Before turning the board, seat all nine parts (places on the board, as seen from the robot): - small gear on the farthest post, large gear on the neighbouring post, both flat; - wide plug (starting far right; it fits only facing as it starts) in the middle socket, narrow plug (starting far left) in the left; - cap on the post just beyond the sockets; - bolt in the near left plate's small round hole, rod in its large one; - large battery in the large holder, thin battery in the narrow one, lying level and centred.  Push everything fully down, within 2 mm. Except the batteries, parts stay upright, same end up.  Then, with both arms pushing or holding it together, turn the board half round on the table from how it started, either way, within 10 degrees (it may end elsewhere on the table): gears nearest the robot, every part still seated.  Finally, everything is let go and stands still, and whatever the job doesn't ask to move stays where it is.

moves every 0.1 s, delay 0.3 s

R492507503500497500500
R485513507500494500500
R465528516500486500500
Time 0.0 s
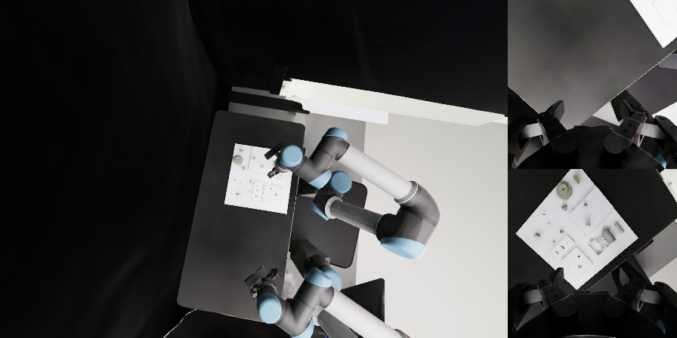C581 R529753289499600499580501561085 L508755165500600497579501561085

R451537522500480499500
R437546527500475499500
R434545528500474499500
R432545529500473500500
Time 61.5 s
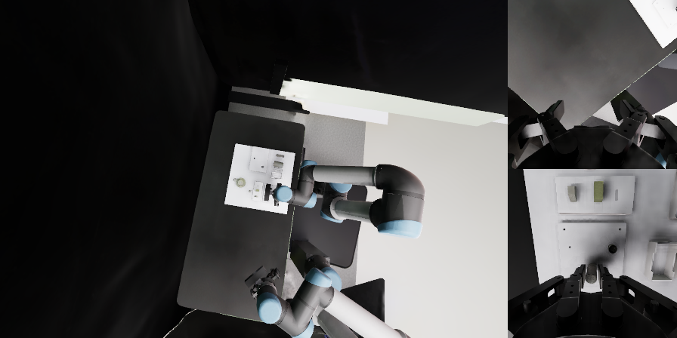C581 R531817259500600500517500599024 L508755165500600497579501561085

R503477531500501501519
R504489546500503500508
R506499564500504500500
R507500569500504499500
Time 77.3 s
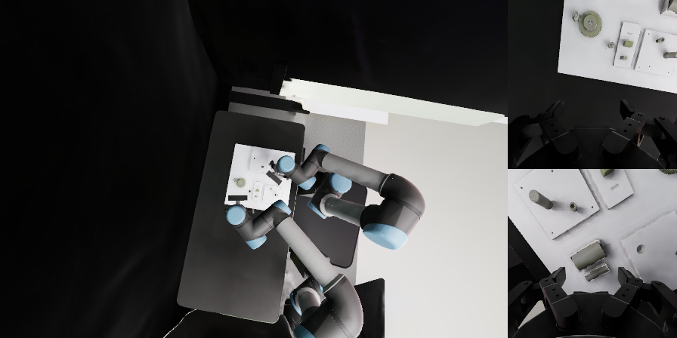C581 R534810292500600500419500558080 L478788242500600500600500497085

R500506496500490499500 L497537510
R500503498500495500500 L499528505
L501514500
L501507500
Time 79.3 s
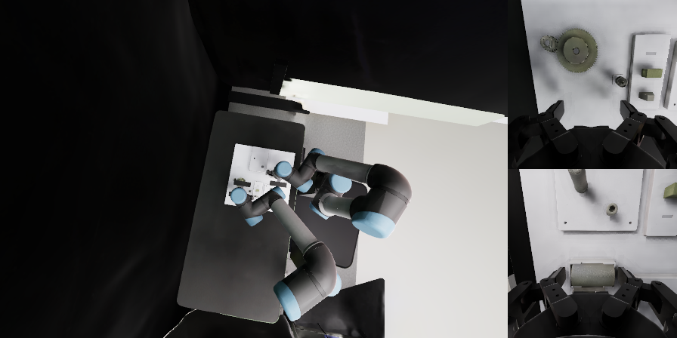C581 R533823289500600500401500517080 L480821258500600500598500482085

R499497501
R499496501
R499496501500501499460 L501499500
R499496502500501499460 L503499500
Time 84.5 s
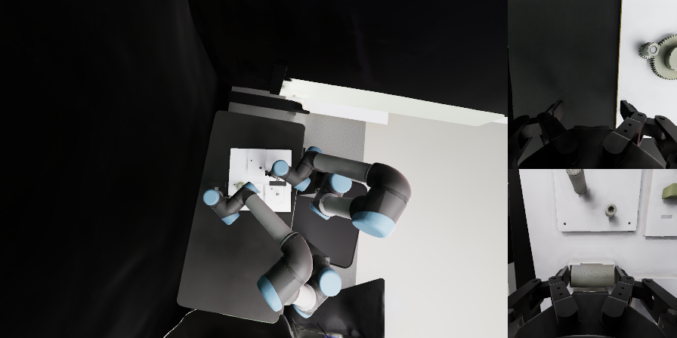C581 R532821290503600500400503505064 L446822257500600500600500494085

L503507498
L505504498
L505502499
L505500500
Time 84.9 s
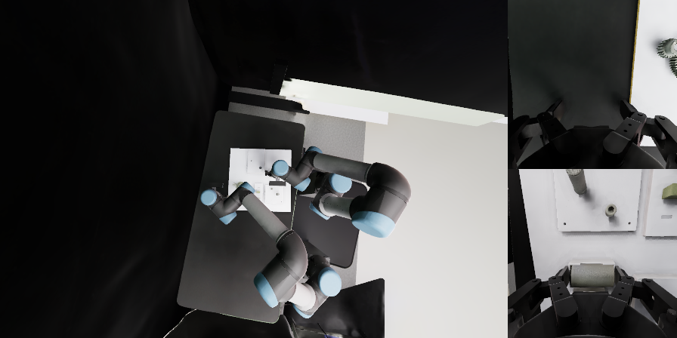C581 R532821290503600500400503505064 L444826257500600500600500494085

L504499500
L502499500
hold
hold
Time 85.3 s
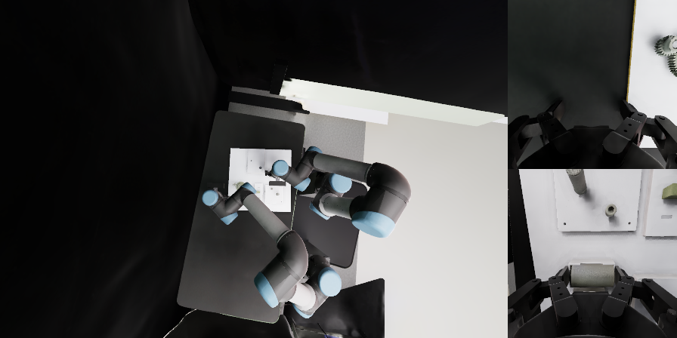C581 R532821290503600500400503505064 L445827256500600500600500495085

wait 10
L503498500
L504497500
R499500500500498501490 L505496497500499500500
R498500501 L505496495500498500500
R496500501500494501490 L507497487500494499500
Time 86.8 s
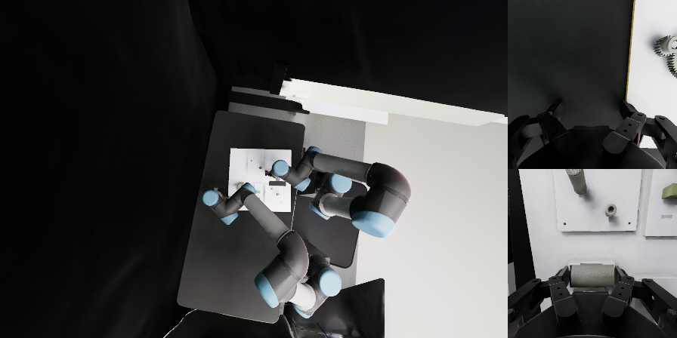C581 R532821290503600500400503505064 L445827256500600500600500495085

R494500501500492500490 L508497480500492499500
R490500502500488500490 L512497470500488499500
R488500502500486500490 L514497466501487500500
R487500502500484501490 L516497463501485500500
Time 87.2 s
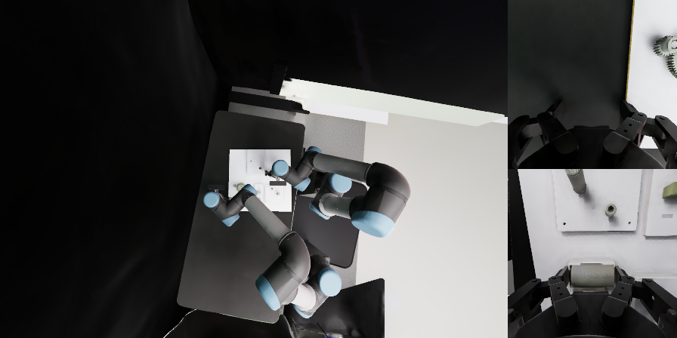C581 R531821290503600500400503501064 L447826253500600499600500499085

R486499502500484501490 L517498463501485500500
R485499502500484501490 L519498465501484500500
R484499501499484501490 L520498466501484500500
R484499500499484501490 L521498467501484499500
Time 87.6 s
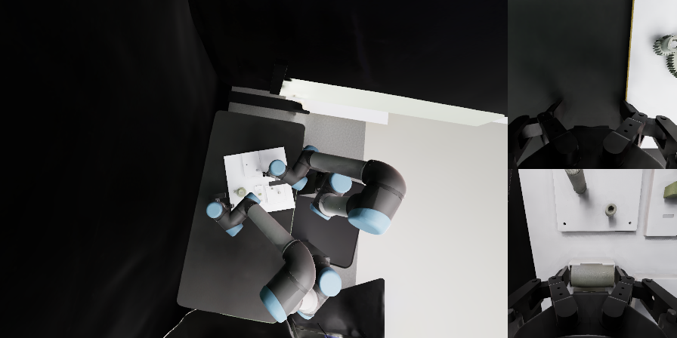C581 R528821291503600501401503484064 L451826240500600499599500516085

R483499500499484501490 L522497468501485499500
R483500499500484500490 L523498470501485500500
R483500499500484500490 L524498471501485500500
R482500498500485500490 L525498473501484500500
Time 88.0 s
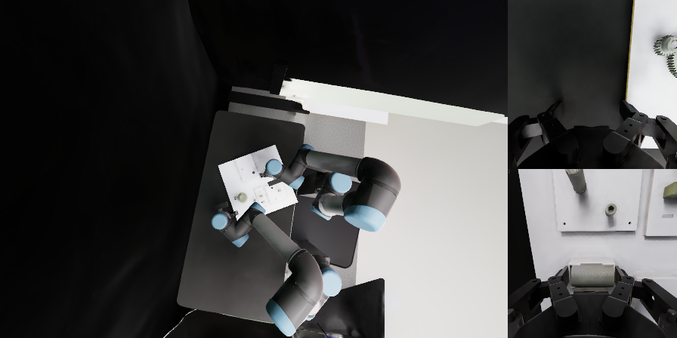C581 R523821292503600501406503465064 L457826227500600499594500535085

R482499497499485501490 L525498474501484500500
R482500497499484501490 L526498476501484500500
R482500496499484501490 L527498478501485500500
R481500495500484500490 L528498479501485500500
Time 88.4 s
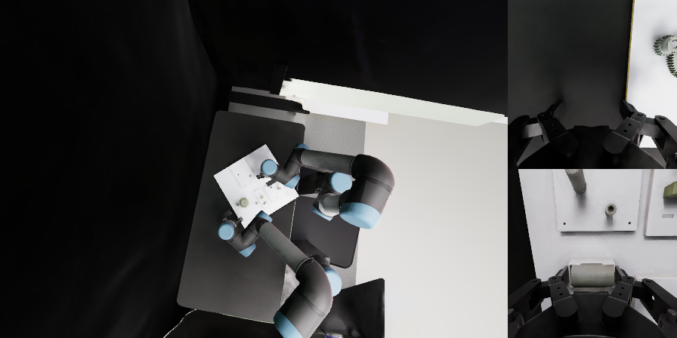C581 R517821292503600502415504448064 L465826215500600499585500553085

R481500494500484500490 L528498480501485500500
R481500494500484500490 L529498483501484500500
R481500494499484500490 L529498485501484500500
R481500493499484500490 L529498487501484501500
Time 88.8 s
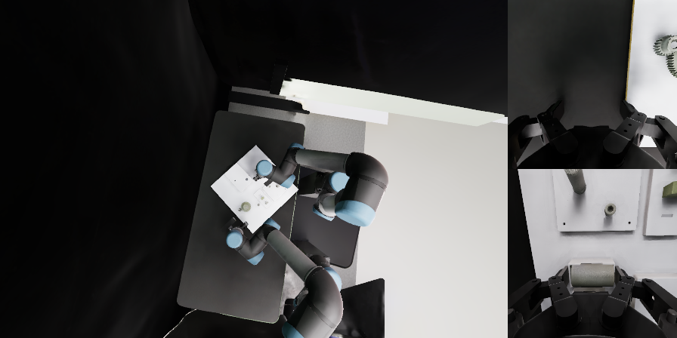C581 R511821292502600502427503432064 L475826206500600499573500568085

R481500492499484500490 L529498488501485500500
R481501491499484500490 L530498490501485500500
R481501490499484500490 L530498491501485500500
R481501490499484500490 L530499493501485501500
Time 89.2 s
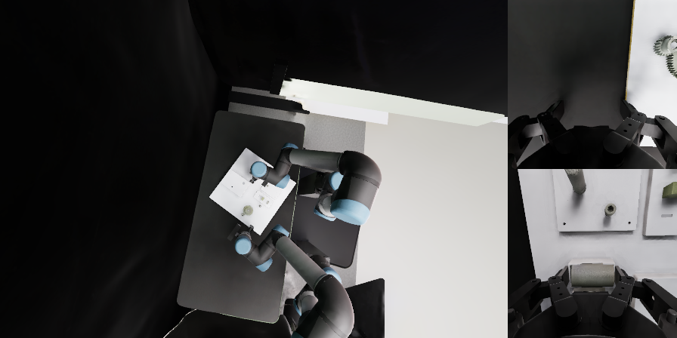C581 R504821290502600503441503419064 L485826199500600499558500581085

R482500489500484500490 L530499495501485501500
R481500489500484500490 L529499497501485501500
R481501488500484500490 L529498498500485500500
R481501487499484499490 L528498500501485500500
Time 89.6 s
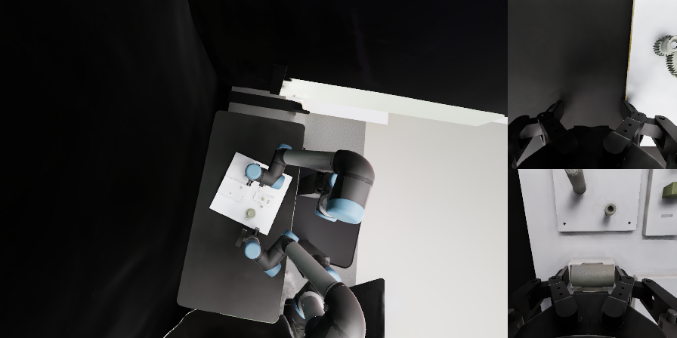C581 R496821288501600503460503408064 L498826195500600500539500592085

R482501486499484499490 L529498501501484500500
R482501485499484499490 L528499504501484501500
R483502485499484500490 L528499505500485501500
R483501485499484500490 L526499507501485501500
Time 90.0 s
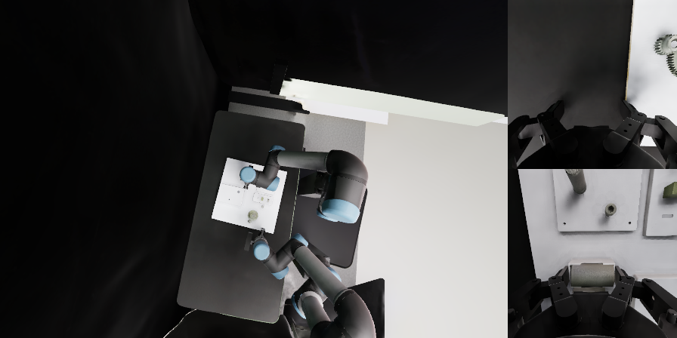C581 R489821285500600504477503403064 L507826193501600499523501597085

R484501484499485500490 L526498508501485500500
R485500485500486499490 L522499508501487500500
R488500487500488499490 L519499507500489500500
R492500490500492499490 L512499506501493501500
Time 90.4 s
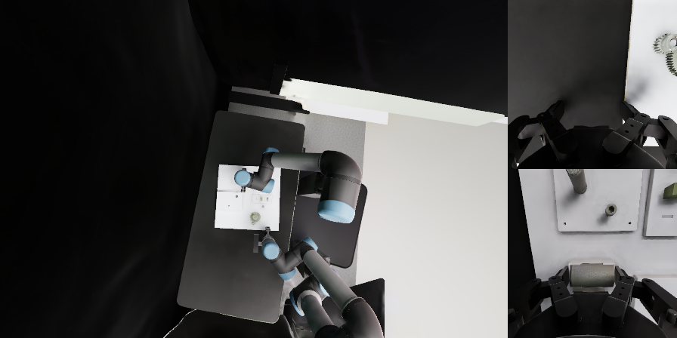C581 R482821280499600503496503400064 L517826194500600499504501600085

R496501493499495499490 L508499505501495500500
R500501496 L503500502
R501501498
R502500499
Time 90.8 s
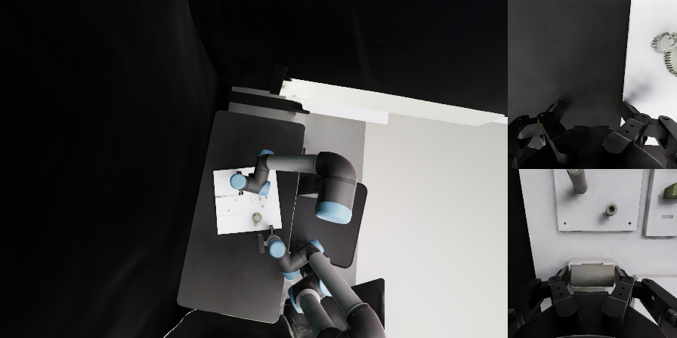C581 R478821277499600503508503400064 L523826196500600500491500600085

R502500499
R502500499
hold
hold
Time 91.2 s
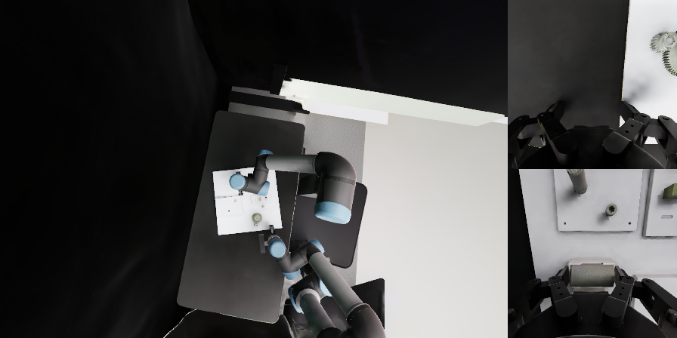C581 R477821276500600503510503401064 L524826197500600500490500599085

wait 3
L499497499
L499493497
L499484497
L499477499
L493471503500503501500
L486470505500506500500
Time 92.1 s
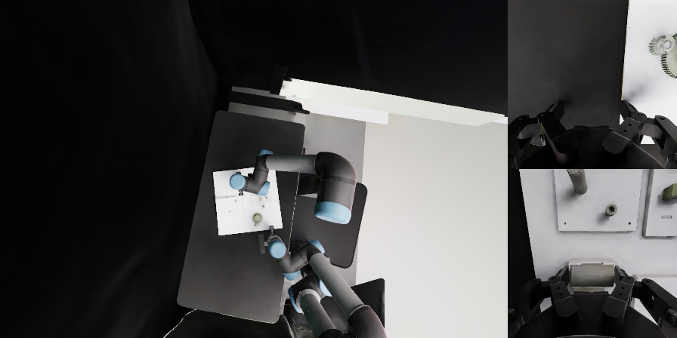C581 R478821276500600502510502401064 L524825196500600500490500600085

L466480512500515500500
L450490517500522500500
L431499523500531500500
L423499526500535500500
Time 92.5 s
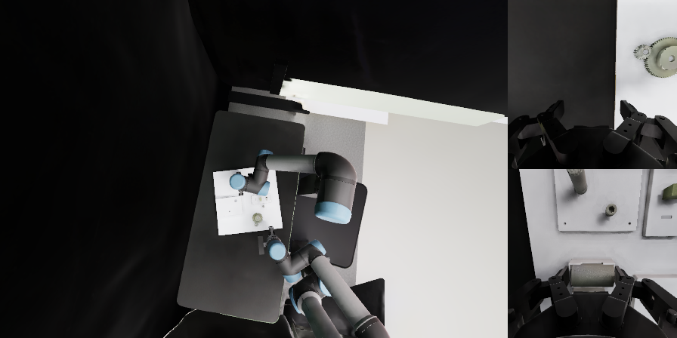C581 R478821276500600502510502401064 L521815197500600500495500600085

L417500528500538500500
L417501528500538500500
L417501527500538500500
L417501527500537500500
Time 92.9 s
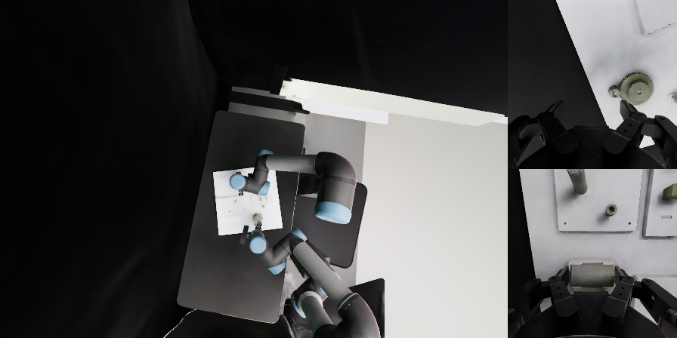C581 R478821276500600502510502401064 L497814206500600500533500595085

L417501527500537500500
L417501527500538500500
L418502527499538499500
L419502527499537499500
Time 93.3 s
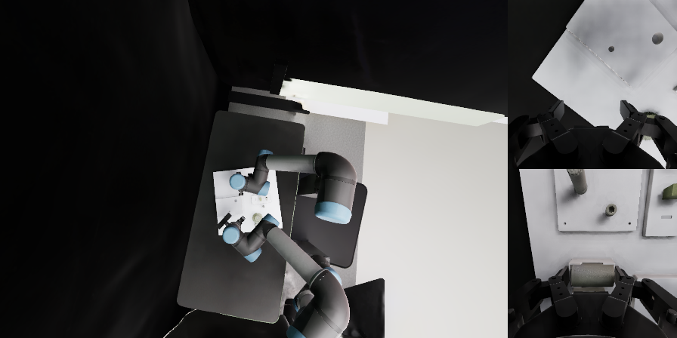C581 R478821276500600502510502401064 L467814216500600500572500569085

L432504522499531499500
L444506517500525500500
L468517509500515500500
L481526505500508500500
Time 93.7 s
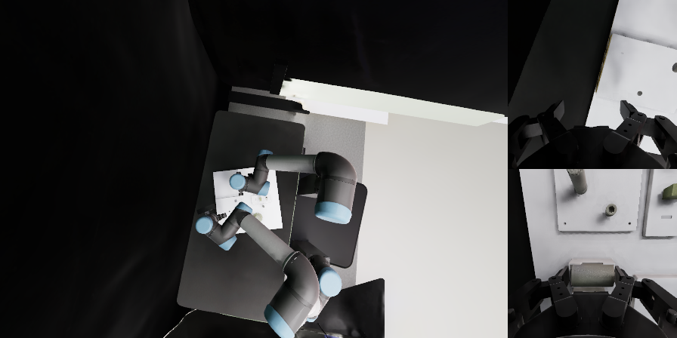C581 R478821276500600502510502401064 L438814227500600500596500529085

L495528500
L497523500
L502514499
L504509499
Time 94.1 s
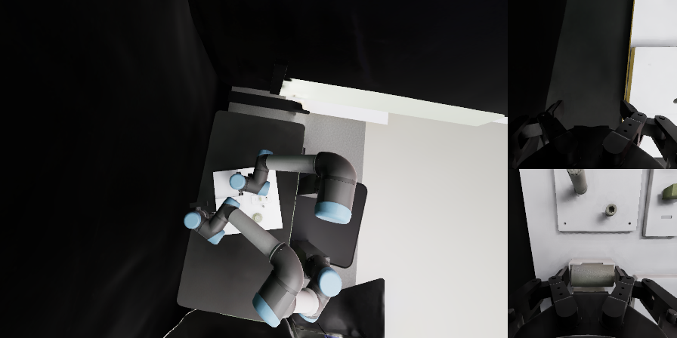C581 R478821276500600502510502401064 L426821231500600500599500510085

L506504500
L505501501
L503499501
L502499501
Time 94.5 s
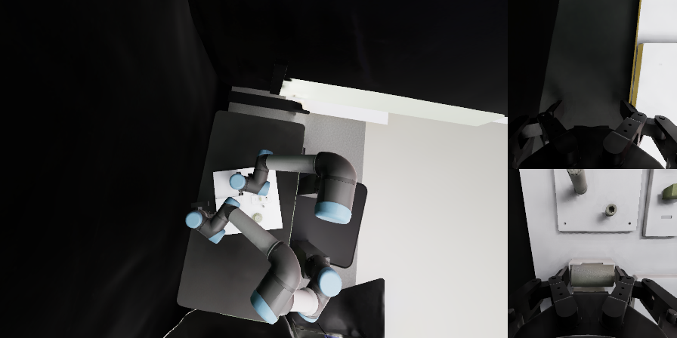C581 R478821276500600502510502401064 L427824231500600500599500510085

L502499502
L502499502
L502499501
L502499502
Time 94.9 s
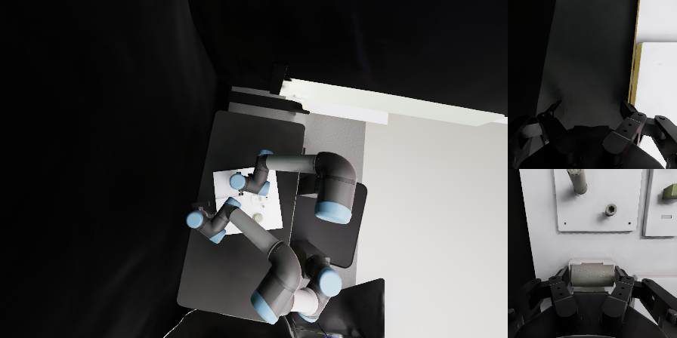C581 R478821276500600502510502401064 L428825231500600500599500510085

L502499502
L501499502
L501499502
L501499502
L501500501
L501500501
hold
L503499501
L506499502
R499500499500499501490 L507498499500499500500
R497500499500498501490 L507498498500498499500
R494500498500494501490 L508498492500495499500
R492500497500492500490 L509498488501493499500
R489500494500488500490 L513498480501489499500
R488500493500487500490 L515498477501487499500
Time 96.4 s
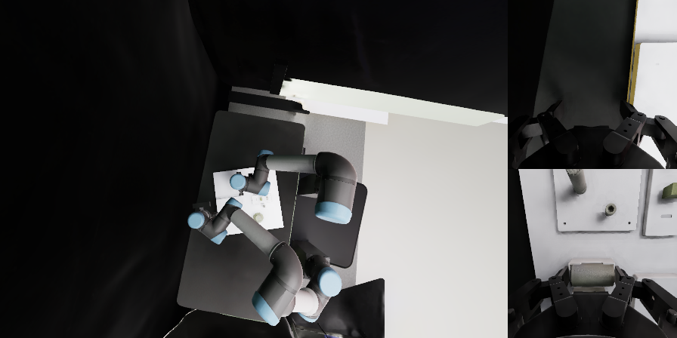C581 R478821276500600502512502401064 L429824230499600499599501512085

R487501491500485500490 L518499473500485499500
R487501490500485500490 L519499474500485500500
R487502489500484500490 L521499474500485500500
R487501489500484501490 L522499475501485500500
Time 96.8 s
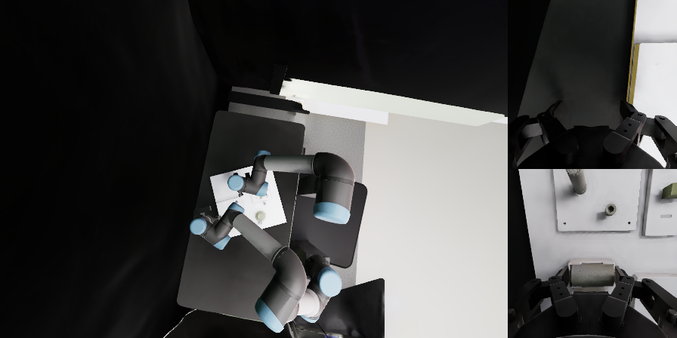C581 R475821275500600503525503403064 L433824222500600500597500526085

R488501488500484500490 L523499476501485499500
R488501488500484500490 L523499477501485499500
R489502487500484500490 L525500478500485500500
R489502487499484500490 L526500479501485500500
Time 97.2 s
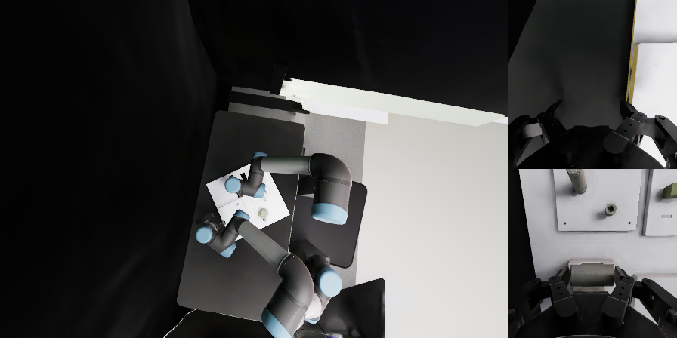C581 R471821272499600503543503410064 L440824212500600499590501543085

R490502486499484500490 L527500480501484500500
R491502486500484500490 L527499481501484499500
R493502486500484500490 L528499482500484500500
R493502486500484500490 L528499483500485500500
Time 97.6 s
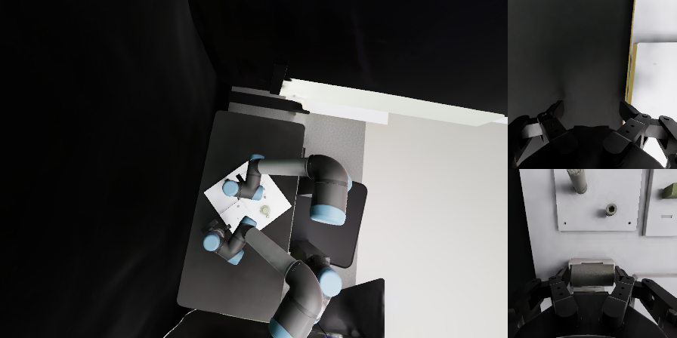C581 R468820268498600502560503420064 L449824204500600500580500559085

R494502486500484499490 L529500485500485500500
R494503485500484499490 L530500486500485500500
R496502485500484499490 L531500488500484500500
R496503485500484500490 L531499489500484500500
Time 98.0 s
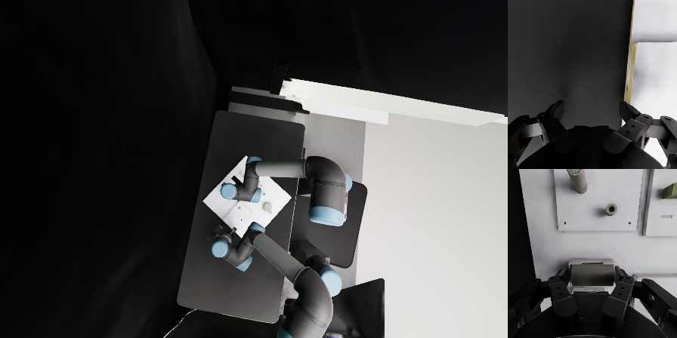C581 R465820264497600502574503433064 L459824198500600500567500574085

R498502485500484500490 L531500491500485500500
R498503484500484499490 L532500492500485500500
R499503484500484499490 L533500494500485501500
R499503484500484499490 L533499495500484500500
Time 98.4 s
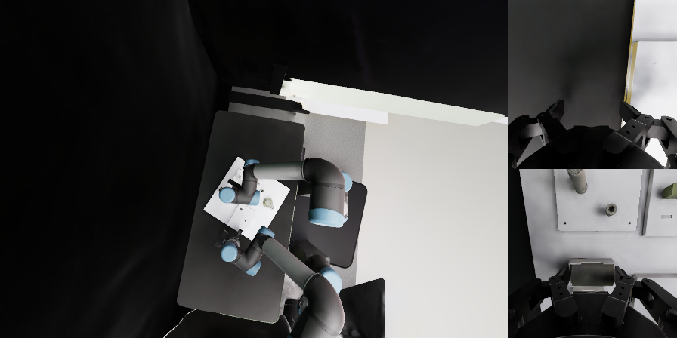C581 R463820259497600502587504450064 L471824192501600500550500587085

R500503485500484499490 L532500498500485500500
R501503485500484499490 L531500499500485500500
R502504487500487499490 L527501500500488501500
R502503489500489499490 L523500500500490501500
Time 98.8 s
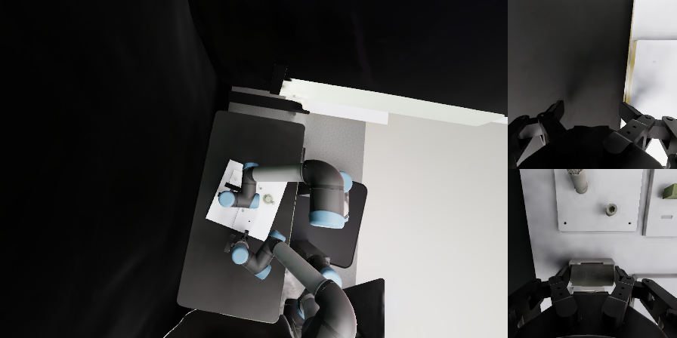C581 R463820254496600501594504465064 L482824190500600500534500594085

R502504492500493499490 L514501501501493500500
R502503494500494499490 L510501501501495500500
R502504496500497499490 L503501501
R502504497
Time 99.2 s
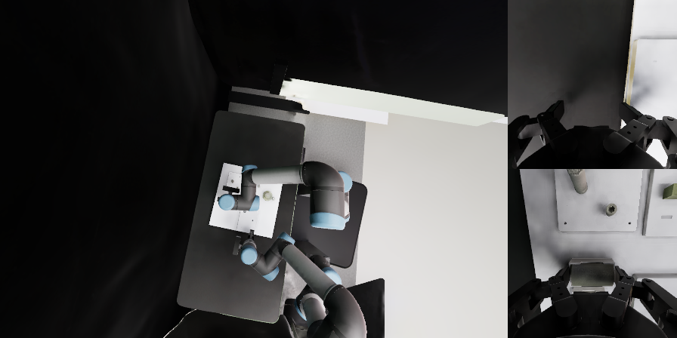C581 R463820251496600501598504479064 L491824190500600500520500598085

R502504498
R502504498
R501503498
R501503499
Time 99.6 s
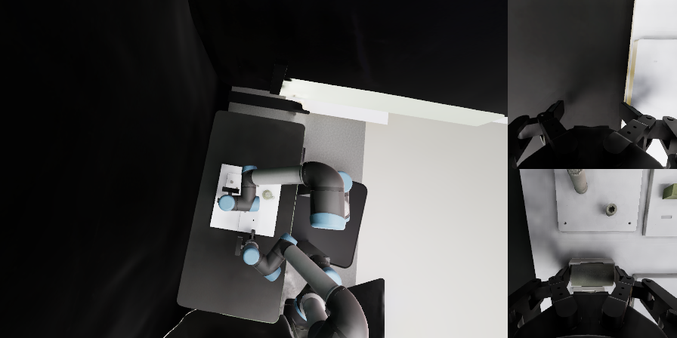C581 R463820250496600501598504483064 L493824190500600500517500599085

R501502499
R501502499
R501502499
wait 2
R501503500 L499499497
R501504500500500498490 L498499495
R501506500 L498495493
R501506500499500497490 L499491492
R501504500 L500486493
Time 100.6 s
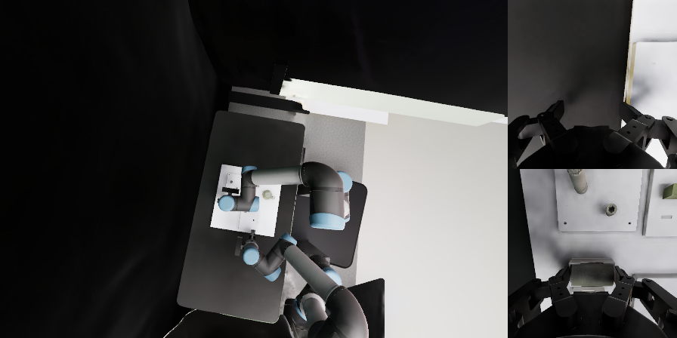C581 R463821249497600501599503483064 L493824190500600500517500599085

L500485495
R500500501500500500516 L499474496
R500500501500500500516 L499464494
R500493501500500500516 L499455493
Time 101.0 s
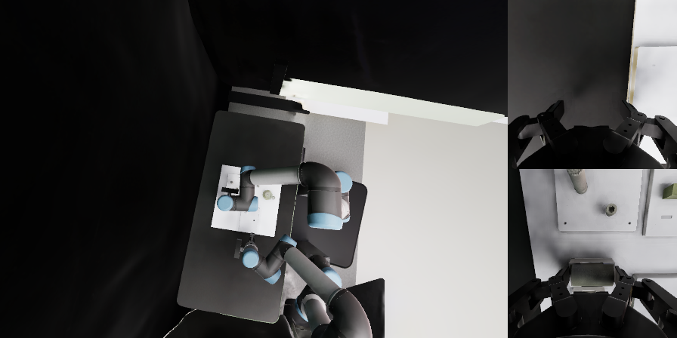C581 R463822249500600500599500483064 L492821187500600500517500599085

R500487501500501500513 L500455493
R499469501 L500465495
R499457501 L500475496
R499447501 L500489497
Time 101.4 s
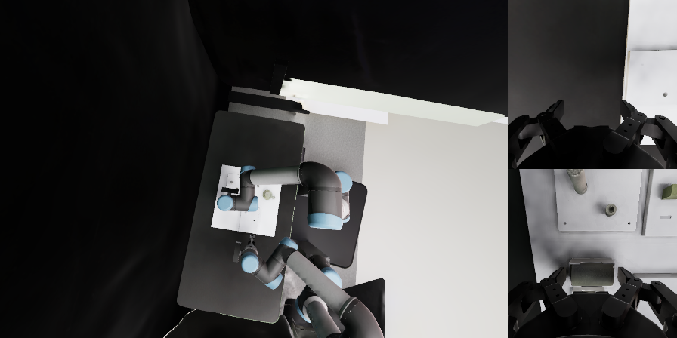C581 R463821249500600500599500484079 L492809186500600500517500599085

R500448501 L500495498
R500459501
R500470501
R500486501
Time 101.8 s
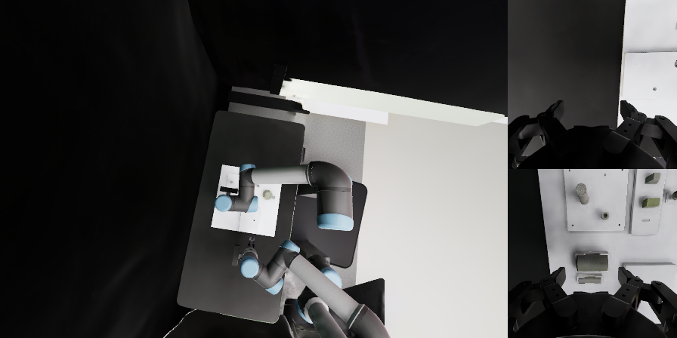C581 R463807249500600500599500483080 L491801185500600500517500599085

R500493501
hold
hold
hold
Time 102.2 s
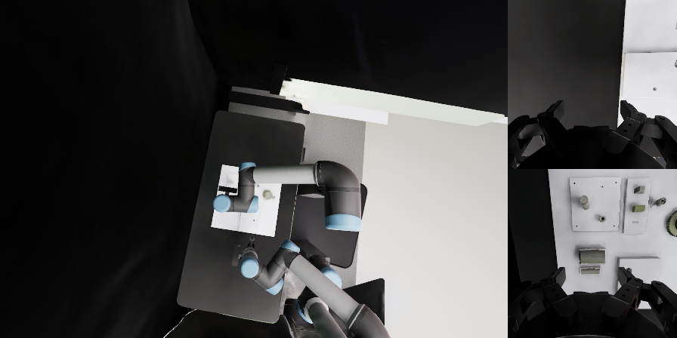C581 R463798249500600500599500483080 L491801185500600500517500599085

hold
hold
hold
hold
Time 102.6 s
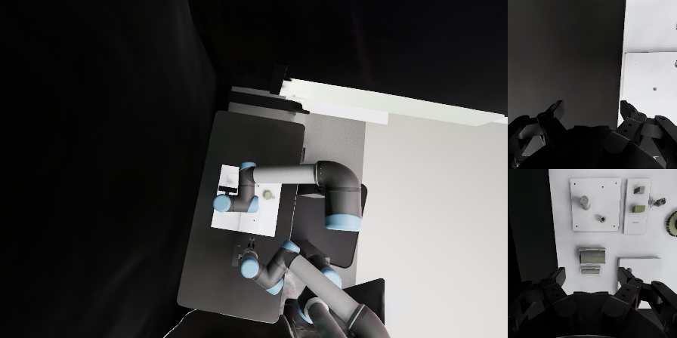C581 R463797249500600500599500483080 L491801185500600500517500599085

hold
hold
hold
hold
